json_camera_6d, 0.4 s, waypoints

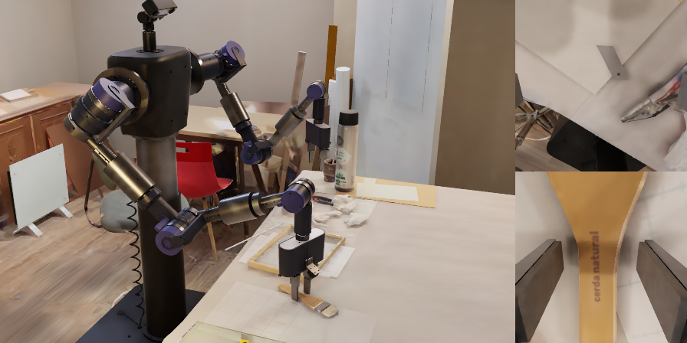R 120 336 1578, 0 94 34, -70 24 -67, 42. L 239 -34 2314, -1 95 32, 34 31 -89, 90. Camera 876, 0 -94 -34
{"right": {"position": [0.120, 0.336, 1.578], "rotation": [0.710, 0.236, -0.664, -0.704, 0.242, -0.667], "gripper": 0.042}, "left": {"position": [0.239, -0.034, 2.314], "rotation": [0.942, -0.102, 0.319, 0.335, 0.308, -0.890], "gripper": 0.090}}

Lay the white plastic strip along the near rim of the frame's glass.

{"right": {"position": [0.120, 0.330, 1.576], "rotation": [0.710, 0.236, -0.663, -0.704, 0.242, -0.668], "gripper": 0.040}, "left": {"position": [0.239, -0.034, 2.314], "rotation": [0.942, -0.104, 0.319, 0.336, 0.307, -0.891], "gripper": 0.090}}
